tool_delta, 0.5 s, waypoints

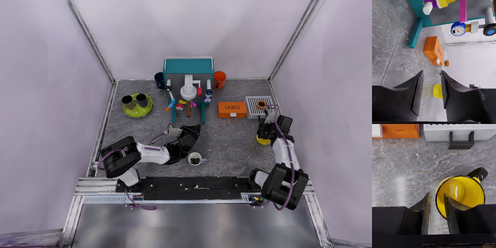R 406 867 443, -2 71 70, 100 0 3, 27. L 47 820 442, 24 26 94, 33 -93 17, 32. Camera 951, -1 87 50, 100 1 0

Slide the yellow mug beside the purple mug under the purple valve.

R494499503499498500473 L500500500500500500501
